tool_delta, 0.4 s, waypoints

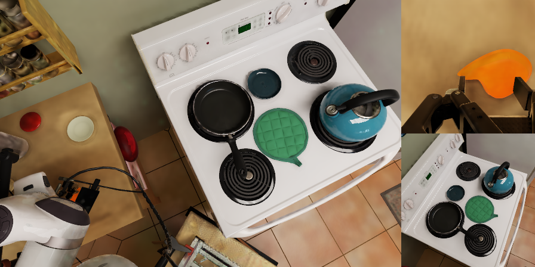R -414 750 -20, -18 98 8, -38 1 -92, 60. Camera 791, 0 97 26, 100 0 0

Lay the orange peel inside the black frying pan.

R468517514498498498499
